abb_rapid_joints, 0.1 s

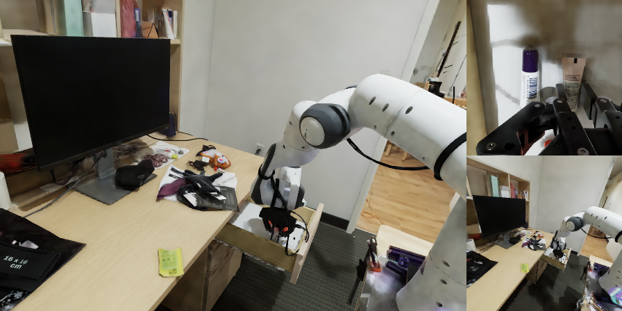R joints -15 75 -15 -93 50 161 17, 464 -326 -191, 0 0 -100, 99 12 0, 23. Camera 183 597 597, 45 -79 -42, -83 -54 12
MoveAbsJ [-14.9,75.3,-15.0,-92.8,49.9,161.1,16.8], vmax, fine, tool0;
g_MoveTo 22.9;

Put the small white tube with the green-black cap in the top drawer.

MoveAbsJ [-14.8,75.0,-14.9,-93.4,50.2,161.3,16.9], vmax, fine, tool0;
g_MoveTo 29.7;
